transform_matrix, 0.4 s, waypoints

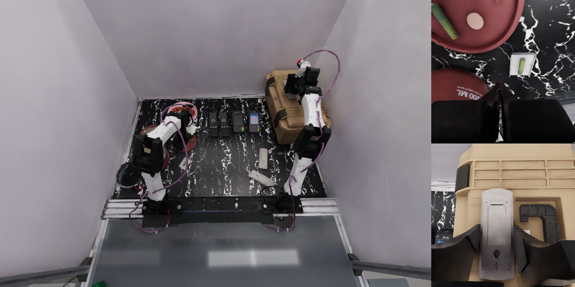R 601 -394 238, 88 4 -48, 5 -100 0, 49. L 291 227 71, -3 2 -100, -52 -85 0, 0. Camera -179 32 952, 50 0 -86, -1 -100 0
right matrix: 0.480 0.050 0.876 0.601 0.025 -0.999 0.044 -0.394 0.877 0.001 -0.480 0.238; gripper: 0.049
left matrix: 0.852 -0.522 -0.035 0.291 -0.521 -0.853 0.021 0.227 -0.041 0.000 -0.999 0.071; gripper: 0.000

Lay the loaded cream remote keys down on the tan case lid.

right matrix: 0.495 0.050 0.868 0.595 0.017 -0.999 0.048 -0.394 0.869 -0.009 -0.495 0.235; gripper: 0.061
left matrix: 0.852 -0.523 -0.035 0.291 -0.523 -0.852 0.021 0.227 -0.041 0.001 -0.999 0.071
